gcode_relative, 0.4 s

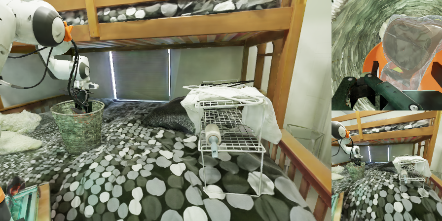R 311 573 217, -12 -5 -99, -36 93 0, 80. Camera 210 -486 533, 52 80 -30, 83 -55 -4

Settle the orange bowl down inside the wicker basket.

G91 G1 X-3.5 Y-1.3 Z-35.2 A0.0 B0.0 C0.0 S81.7
